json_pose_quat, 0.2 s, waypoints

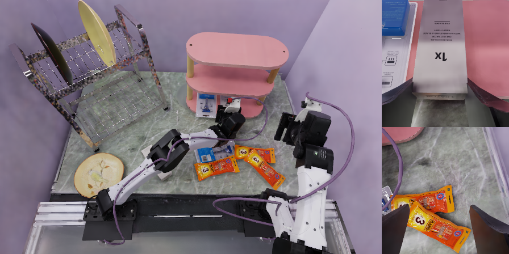R 229 -367 245, 78 -20 -59, -26 -97 0, 74. L 459 -187 49, 97 -9 -22, -9 -100 -2, 55. Camera -172 13 941, 52 -2 -85, -1 -100 2
{"right": {"position": [0.229, -0.367, 0.245], "rotation": [0.056, 0.883, -0.116, 0.451], "gripper": 0.074}, "left": {"position": [0.459, -0.187, 0.049], "rotation": [0.023, 0.779, -0.042, 0.625], "gripper": 0.055}}

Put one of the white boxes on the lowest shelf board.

{"right": {"gripper": 0.075}, "left": {"position": [0.458, -0.187, 0.047], "rotation": [0.019, 0.779, -0.047, 0.625], "gripper": 0.039}}
